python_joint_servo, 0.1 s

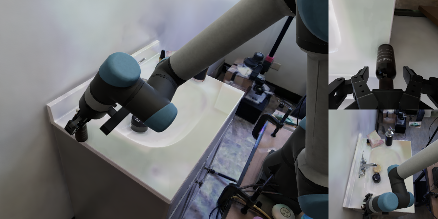R joints -164 -64 117 -173 -96 190, 576 278 70, 50 4 -87, -8 100 0, 62. Camera 160 592 603, 33 -66 -67, -83 -54 13
arm.servo_j([-2.865, -1.111, 2.043, -3.015, -1.667, 3.309])
arm.gripper.move(0.062)

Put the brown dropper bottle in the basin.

arm.servo_j([-2.868, -1.099, 2.035, -3.019, -1.666, 3.306])
arm.gripper.move(0.022)
